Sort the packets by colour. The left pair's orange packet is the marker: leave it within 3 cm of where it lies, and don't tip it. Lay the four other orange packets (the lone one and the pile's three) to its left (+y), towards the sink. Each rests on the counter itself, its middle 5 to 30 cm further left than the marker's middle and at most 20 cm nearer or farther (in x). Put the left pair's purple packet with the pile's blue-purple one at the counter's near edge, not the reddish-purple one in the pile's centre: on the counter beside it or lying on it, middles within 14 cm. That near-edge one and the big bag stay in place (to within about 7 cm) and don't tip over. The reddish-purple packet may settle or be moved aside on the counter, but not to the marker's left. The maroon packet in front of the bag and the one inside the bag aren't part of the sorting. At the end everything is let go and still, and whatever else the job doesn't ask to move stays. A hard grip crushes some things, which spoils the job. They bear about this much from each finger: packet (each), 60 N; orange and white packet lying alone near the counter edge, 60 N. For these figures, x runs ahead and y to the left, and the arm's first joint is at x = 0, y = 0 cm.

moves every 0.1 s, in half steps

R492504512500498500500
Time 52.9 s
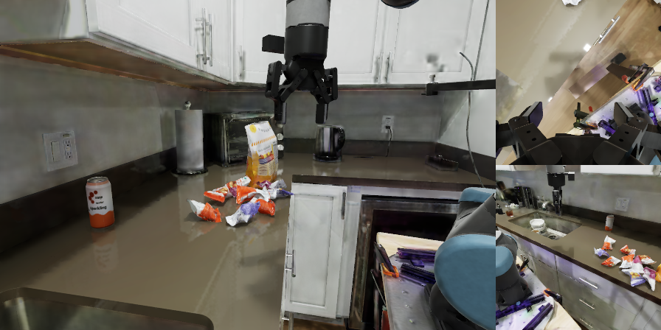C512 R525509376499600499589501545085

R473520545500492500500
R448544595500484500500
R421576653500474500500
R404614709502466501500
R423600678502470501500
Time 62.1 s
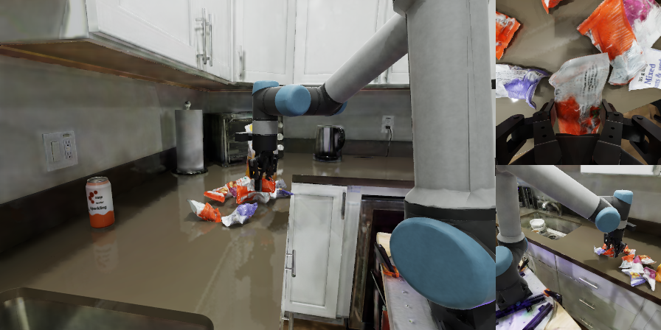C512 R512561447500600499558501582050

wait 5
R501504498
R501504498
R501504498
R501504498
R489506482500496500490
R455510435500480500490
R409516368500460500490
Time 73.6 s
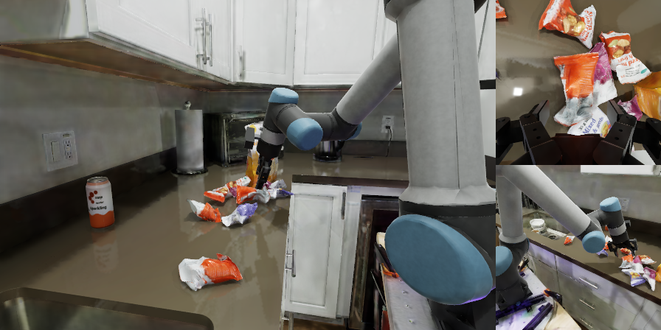C512 R509561464480591537503463593070

hold
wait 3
R494504504
R489510506500498500500
R487518509
R485522513
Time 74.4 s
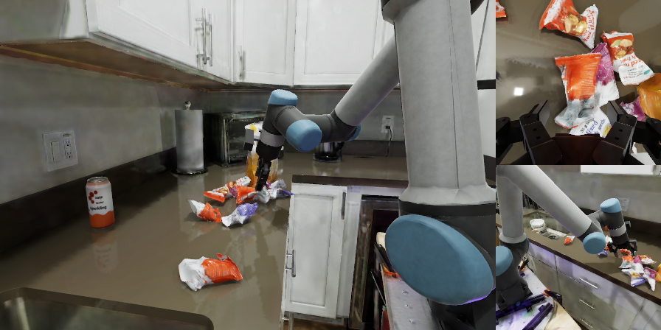C512 R509562464480591536503463593070

R486526516
R486528516
R489522515
R490520513
R490518513
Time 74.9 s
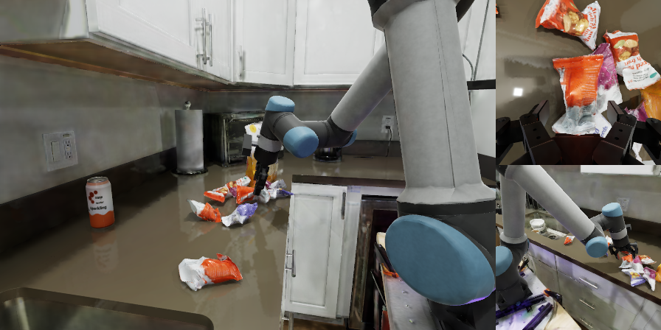C512 R507567466480591536503464593070

R491516511
R492516512
R492516512
R492514512
R493514510
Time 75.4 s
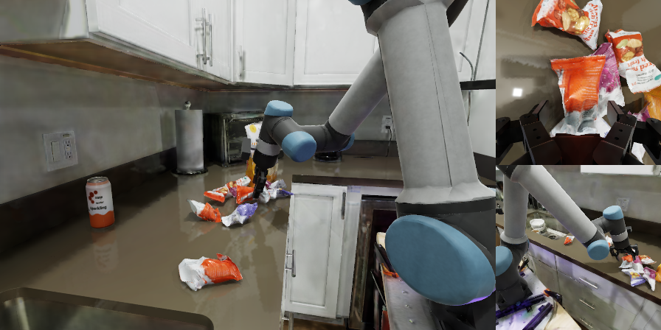C512 R506570467480591536502464593070

R493512510
R493510510
R494510508
R494508508
R494508508
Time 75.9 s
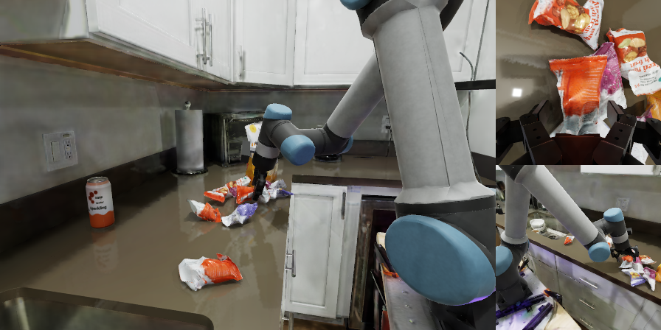C512 R506572468480591536502464593070

R494506508
R495504506
R495504506
R495504506
R495504506
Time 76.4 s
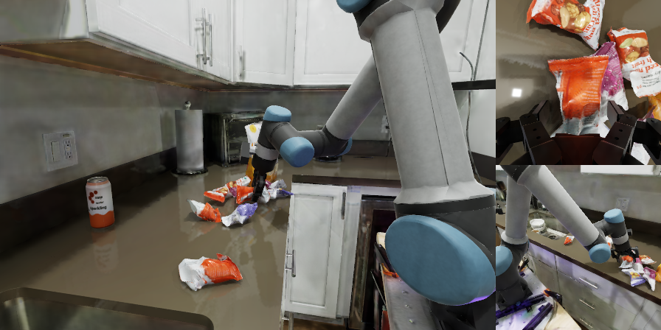C512 R506573469479591536502464593070

R495504506
R495504506
R495504506
R495504506
R495504506
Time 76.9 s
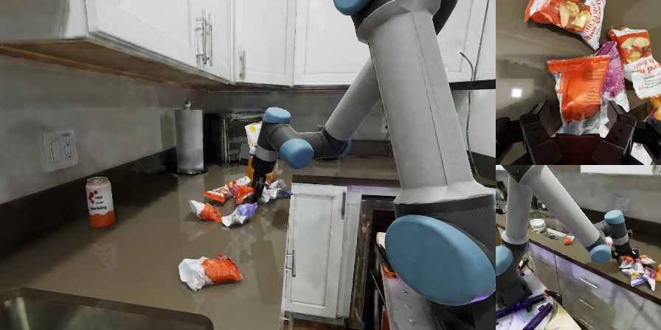C512 R505575469479591536502464593070

R495504506
R495502506
R496500505
R496498505
R496496505
R497496505
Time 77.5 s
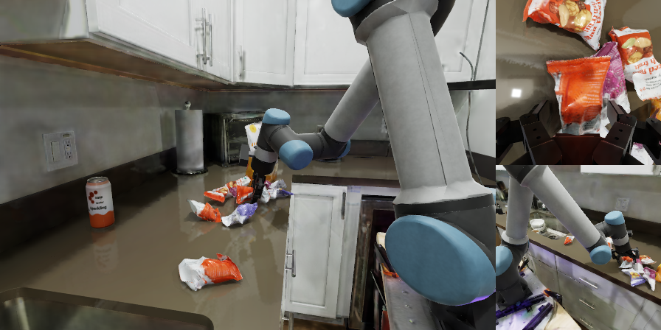C512 R505575470479591536502464593070

R498496504
hold
hold
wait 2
R500500500500498500460
R500500500500498500460
